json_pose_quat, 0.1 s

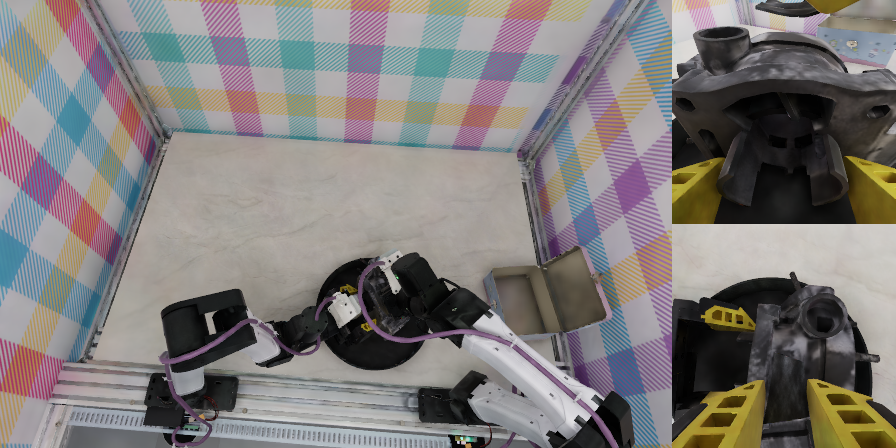R 213 -121 155, 44 34 -83, 59 -81 -2, 26. L 200 -71 67, 53 -79 -32, -84 -55 -2, 75. Camera -90 -10 1000, 48 1 -88, 5 -100 1
{"right": {"position": [0.213, -0.121, 0.155], "rotation": [0.101, -0.911, -0.291, -0.275], "gripper": 0.026}, "left": {"position": [0.200, -0.071, 0.067], "rotation": [0.269, 0.713, -0.391, 0.516], "gripper": 0.075}}

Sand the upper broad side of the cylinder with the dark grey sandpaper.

{"right": {"position": [0.217, -0.120, 0.171], "rotation": [0.104, -0.903, -0.277, -0.311], "gripper": 0.021}, "left": {"position": [0.201, -0.071, 0.067], "gripper": 0.070}}
